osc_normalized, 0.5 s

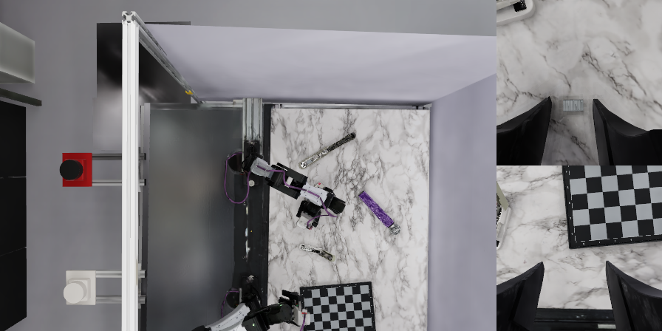R 195 -262 192, 79 1 -62, 2 -100 1, 68. L 237 62 20, -39 -71 -58, -88 48 0, 45. Camera 52 286 1995, -3 0 -100, 100 1 -3

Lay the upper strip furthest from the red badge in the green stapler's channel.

[0.000, 0.000, 0.000, 0.000, 0.000, 0.000, -0.60, 0.002, 0.003, -0.004, -0.004, -0.003, 0.006, 0.64]
